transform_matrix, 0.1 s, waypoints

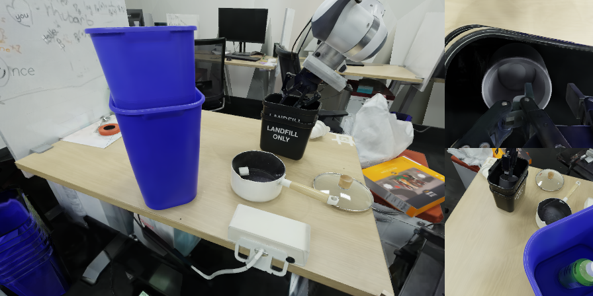R 682 -134 197, 40 25 -88, 74 48 47, 43. Camera 260 508 465, 66 -54 -53, -62 -78 2
matrix: -0.536 0.743 0.402 0.682 0.844 0.476 0.247 -0.134 -0.008 0.472 -0.882 0.197; gripper: 0.043

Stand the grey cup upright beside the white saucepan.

matrix: -0.514 0.760 0.399 0.698 0.858 0.454 0.240 -0.131 0.001 0.466 -0.885 0.171
